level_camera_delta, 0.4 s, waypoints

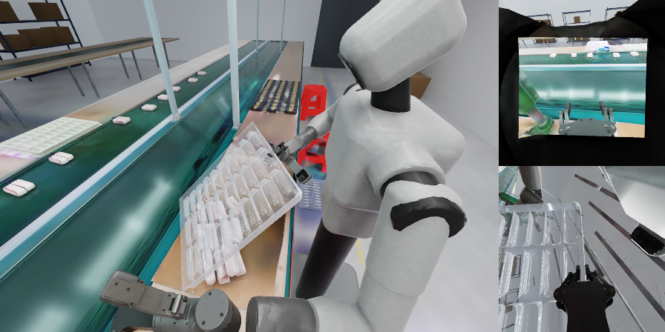R 68 337 488, -33 -55 -77, 69 -70 21, 12. L -294 485 132, -96 26 10, 10 0 99, 72. Camera 684, 0 62 79, 100 0 0

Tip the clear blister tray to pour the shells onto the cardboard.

R501503500500500500488 L500500500500500500500
